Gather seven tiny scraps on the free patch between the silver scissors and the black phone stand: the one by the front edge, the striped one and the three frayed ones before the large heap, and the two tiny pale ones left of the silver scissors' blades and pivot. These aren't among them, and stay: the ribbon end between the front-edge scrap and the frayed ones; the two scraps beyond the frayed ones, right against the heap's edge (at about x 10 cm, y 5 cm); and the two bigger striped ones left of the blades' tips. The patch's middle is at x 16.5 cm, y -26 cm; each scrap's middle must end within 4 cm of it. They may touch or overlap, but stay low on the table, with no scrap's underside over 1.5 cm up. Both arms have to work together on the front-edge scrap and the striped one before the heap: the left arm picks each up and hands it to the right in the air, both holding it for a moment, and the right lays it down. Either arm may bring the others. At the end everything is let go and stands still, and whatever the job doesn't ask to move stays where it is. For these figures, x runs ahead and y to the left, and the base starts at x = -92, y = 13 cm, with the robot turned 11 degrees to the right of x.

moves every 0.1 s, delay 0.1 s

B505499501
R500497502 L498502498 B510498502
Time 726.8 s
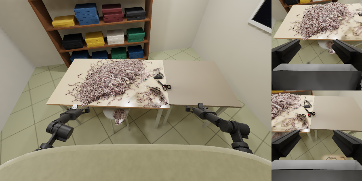C550 R602695368500568574600499500079e605638234 L391695367496568573600505501079e389638233 E500550

R500496502 L498502499 B514496503
R501496503 L498502499 B517495503
R501497503 L498502498 B518494504
R500497502 L498502498 B519494504
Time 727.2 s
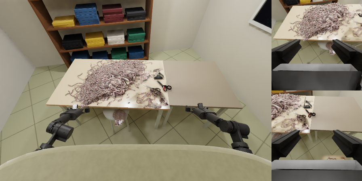C550 R604700370500568574600500500079e606642235 L394699370497568573600505500079e391642235 E500550

R500498501 L499501499 B519494504
R500498501 B519494504
B519495503
B518495503
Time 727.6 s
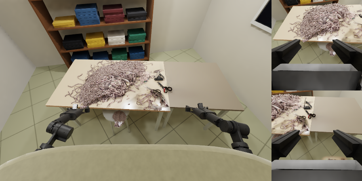C550 R608696373501568574600500499079e609638238 L397695374497568573600505500079e394638239 E500550

B518495504
B518494504
B518494504
B519494504
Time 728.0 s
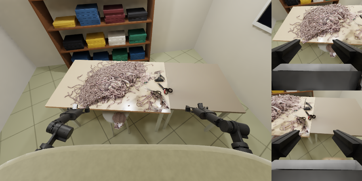C551 R603695371501568574600500499079e604638236 L393695372497568573600505500079e389638238 E500550

B519494504
B519494504
B519494503
B518494503
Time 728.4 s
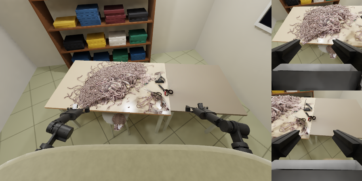C551 R607699371501568574600499500079e609642236 L396698371497568573600505500079e394642237 E500550

B518494504
B518495504
B518495504
B519495504
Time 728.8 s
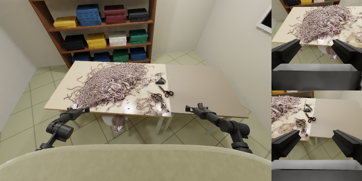C551 R602699372501568574600499499079e603642237 L391699373497568573600505500079e389642238 E500550

B519494504
B519494504
B519494504
B518494504
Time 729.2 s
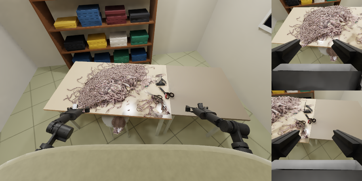C550 R603695372500568574600499500079e605638237 L392694371496568573600505501079e390638236 E500550

B518494503
B518494503
B518494504
B519494504
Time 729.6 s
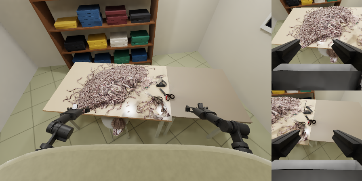C551 R605696370501568574600499499079e607639236 L395696371497568573600505500079e392639237 E500550

B519494504
B519495504
B519495504
B518495504
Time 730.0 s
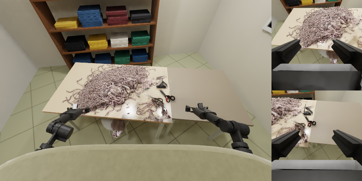C550 R607697372500568574600499500079e610639237 L396696371496568573600505501079e395639237 E500550

B518494504
B518494504
B518494504
B519494503
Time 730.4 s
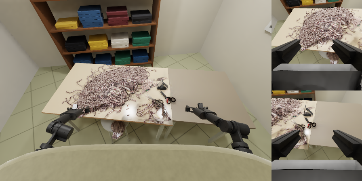C551 R601696373500568574600499500079e603639238 L390696372496568573600505501079e388639237 E500550

B519494503
B519494504
B519494504
B518494504
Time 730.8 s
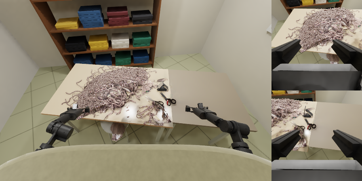C550 R610695372500568574600499500079e612637237 L399694372496568573600505501079e397637237 E500550

B518494504
B518494504
B518495504
B519495503
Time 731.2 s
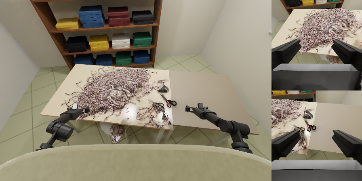C550 R609693371501568574600499499079e610636237 L399693373497568573600505500079e395636239 E500550

B519495503
B519494504
B519494504
B518494504
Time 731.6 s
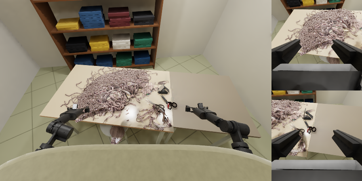C550 R603694373501568574600499500079e605636239 L392693374497568573600505500079e390636239 E500550

B518494504
B518494504
B518494503
B519494503
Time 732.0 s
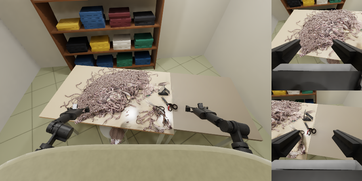C551 R602696374501568574600499499079e604638240 L392695375497568573600505500079e389638241 E500550

B519494504
B519494504
B518494504
B518494504
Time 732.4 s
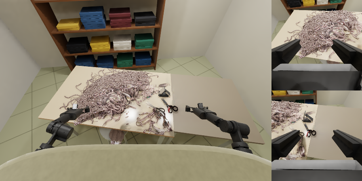C551 R608697374500568574600499501079e611639239 L397696371496568573600505502079e396639237 E500550

B518494504
B518495504
B519495504
B519495504
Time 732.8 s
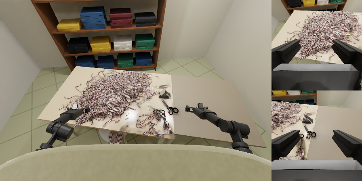C551 R606695371501568574600499500079e608637237 L395694371497568573600505500079e393637237 E500550

B519494503
B518494504
B518494504
B518494504
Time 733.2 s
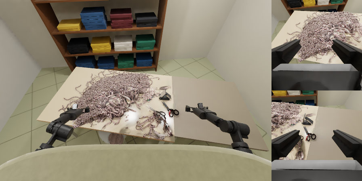C550 R605693375499568574600499501079e609636240 L394693372495568573600505502079e394636237 E500550

B518494504
B519494504
B519494504
B519494503
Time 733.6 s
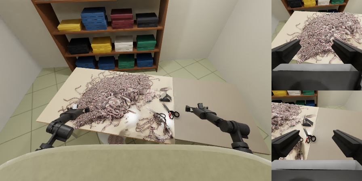C550 R606695370500568574600499500079e608637236 L395694370496568573600505501079e393637236 E500550

B519494503
B518494504
B518494504
B518494504
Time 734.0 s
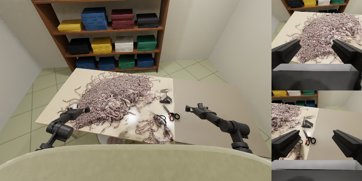C550 R610698374500568574600499500079e613641240 L400698373496568573600505501079e398641239 E500550

B518494504
B518494504
B519495504
B519495503
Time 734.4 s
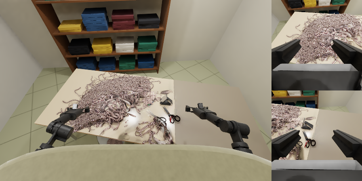C551 R606694371500568574600499500079e608637236 L395694370496568573600505501079e393637236 E500550

B519495503
B519494504
B518494504
B518494504
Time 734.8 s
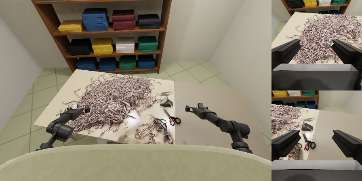C551 R603697372500568574600499500079e605639238 L392696371496568573600505501079e390639237 E500550

B518494504
B518494504
B518494504
B518494504
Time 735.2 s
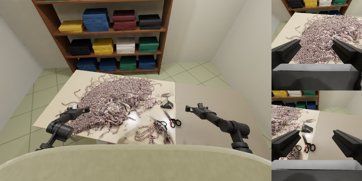C550 R603694371500568574600499500079e606637236 L393694371497568573600505500079e391637236 E500550

B519494504
B519494503
B519494504
B519494504
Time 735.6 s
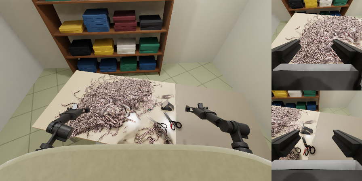C551 R605694370501568574600499499079e606637236 L395694372497568573600505500079e391637238 E500550

B518494504
B518494504
B518494503
B518494503
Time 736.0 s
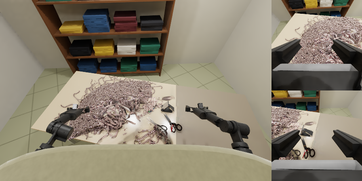C550 R604695374499568574600499502079e608638240 L393694371495568573600505502079e393638236 E500550

B518495504
B518495504
B518495504
B519494504
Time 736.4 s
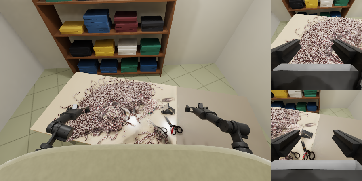C550 R603693375500568574600499501079e607635240 L393692372496568573600505502079e392635238 E500550

B519494504
B519494504
B519494504
B518494504
